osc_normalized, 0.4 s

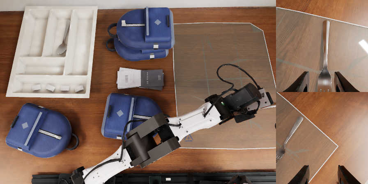R 184 -434 213, 35 -36 -87, -72 -70 0, 35. L 301 -331 81, 23 -72 -66, -95 -31 0, 30. Camera 59 55 896, 32 3 -95, 5 -100 -2

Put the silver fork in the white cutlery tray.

[0.000, 0.000, 0.000, 0.000, 0.000, 0.000, 0.27, 0.015, -0.170, -0.214, 0.024, -0.001, -0.048, 0.36]
